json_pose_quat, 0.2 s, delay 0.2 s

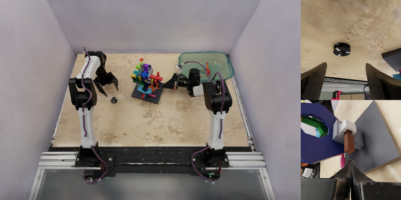R 439 -73 71, 26 96 -13, 52 -25 -82, 0. L 399 254 64, -16 -14 -98, 57 -82 2, 71. Camera -155 12 954, 48 0 -87, 0 -100 0
{"right": {"position": [0.439, -0.073, 0.071], "rotation": [0.598, -0.741, -0.125, -0.279], "gripper": 0.000}, "left": {"position": [0.399, 0.254, 0.064], "rotation": [0.042, 0.949, 0.297, -0.095], "gripper": 0.071}}

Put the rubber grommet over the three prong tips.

{"right": {"rotation": [0.598, -0.741, -0.124, -0.278]}, "left": {"position": [0.381, 0.255, 0.068], "rotation": [0.034, 0.947, 0.293, -0.127]}}
